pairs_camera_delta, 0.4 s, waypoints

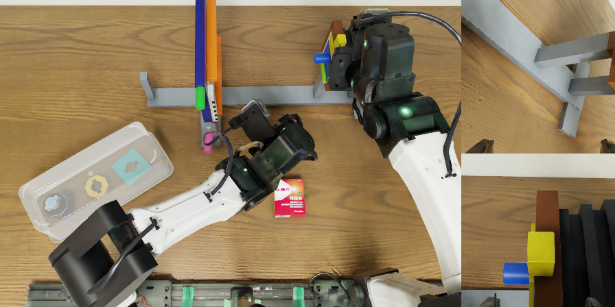R 217 -185 706, -1 -59 81, 100 -1 1, 36. L 119 -57 799, 33 -53 78, 61 -51 -61, 44. Camera 890, 1 -33 -94

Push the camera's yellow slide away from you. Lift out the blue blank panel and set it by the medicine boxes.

R: position x=+0 y=+0 z=+0 grip=+1 | L: position x=+3 y=-26 z=+9 rotation rx=+1.1 ry=+19.0 rz=-2.5 grip=+1
